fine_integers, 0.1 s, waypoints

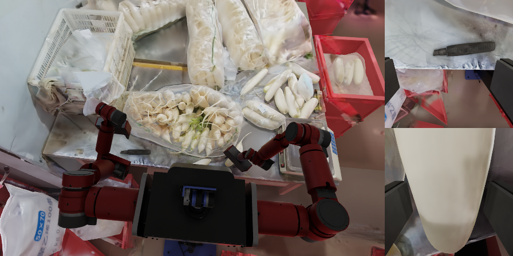R 356 -195 34, 19 15 -97, -63 -74 -24, 61. L 386 429 204, 3 0 -100, -3 -100 0, 78. Camera -104 13 1317, 45 3 -89, 9 -100 1
35598,-19457,3376,-27443,10110,-1887,6071,38638,42897,20392,31366,-441,425,7762

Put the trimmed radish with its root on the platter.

35593,-19337,3103,-27455,10052,-1843,5936,38638,42897,20392,31366,-441,425,7762
